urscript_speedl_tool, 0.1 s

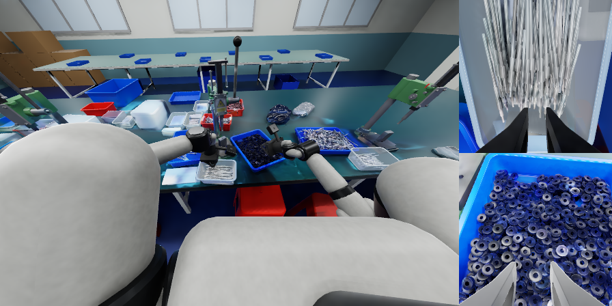R 181 475 509, -44 57 69, 84 1 54, 26. L -83 466 376, 4 100 0, -5 0 -100, 13. Base. Camera 574, -1 72 69, 100 1 0

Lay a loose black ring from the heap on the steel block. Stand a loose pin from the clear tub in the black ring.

speedl(in_tool([-0.017, 0.010, 0.024, -0.04, 0.03, -0.02]), a=5) # right
rq_move(181) # right
speedl(in_tool([0.007, -0.004, 0.073, -0.05, -0.11, 0.02]), a=5) # left
rq_move(215) # left
set_base([0.000, 0.000, 0.00])
